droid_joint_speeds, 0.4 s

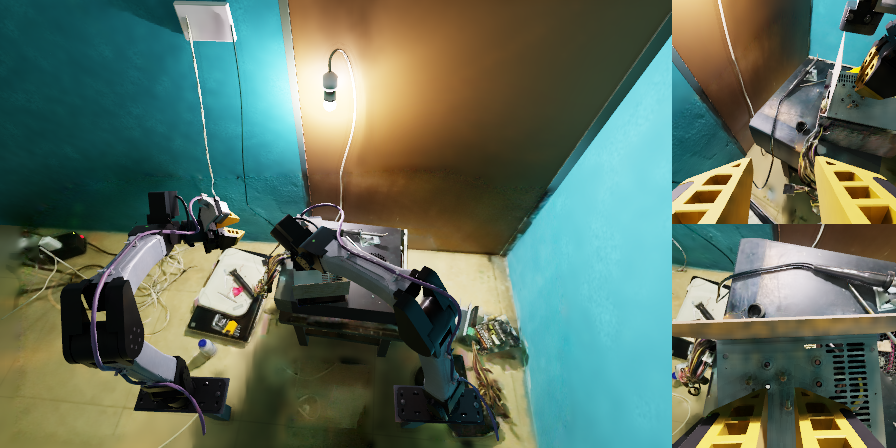R joints 52 114 95 -50 21 42, 328 16 119, 48 4 -87, 11 -99 1, 14. L joints 7 91 58 -19 60 48, 374 212 176, 42 -82 -39, -90 -45 -1, 38. Camera -128 -43 961, 56 0 -83, 3 -100 2

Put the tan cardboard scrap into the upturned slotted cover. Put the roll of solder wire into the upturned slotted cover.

[-0.20, -0.18, 0.04, -0.41, -0.18, 0.40, 0.74, -0.29, 0.15, 0.25, -0.19, -0.58, -0.53, 0.60]
